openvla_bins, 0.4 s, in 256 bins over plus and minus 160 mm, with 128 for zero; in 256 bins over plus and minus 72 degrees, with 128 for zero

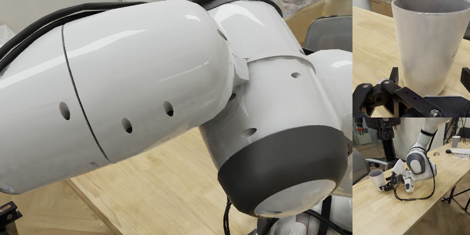R 226 140 1101, 18 -29 94, 98 14 -15, 84. Camera 815, 0 -80 -60

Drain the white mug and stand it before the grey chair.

125 111 91 128 128 128 255
